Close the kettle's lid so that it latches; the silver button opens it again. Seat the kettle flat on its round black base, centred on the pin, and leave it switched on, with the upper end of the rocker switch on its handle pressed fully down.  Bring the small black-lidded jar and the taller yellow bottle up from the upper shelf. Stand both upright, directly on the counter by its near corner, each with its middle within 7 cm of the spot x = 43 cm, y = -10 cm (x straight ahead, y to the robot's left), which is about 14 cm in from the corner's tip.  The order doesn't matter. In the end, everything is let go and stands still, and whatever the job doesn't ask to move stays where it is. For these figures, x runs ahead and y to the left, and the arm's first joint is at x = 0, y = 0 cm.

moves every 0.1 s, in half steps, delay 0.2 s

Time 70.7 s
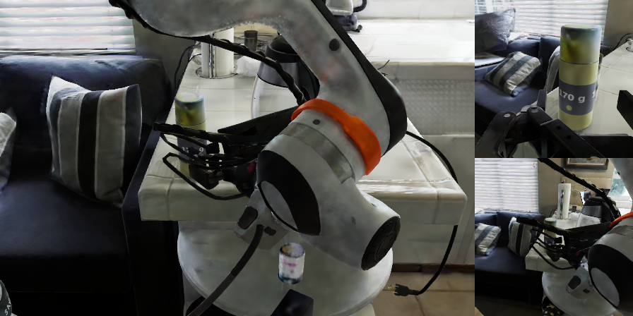C529 R488587415443508581582500558074e449493359

done
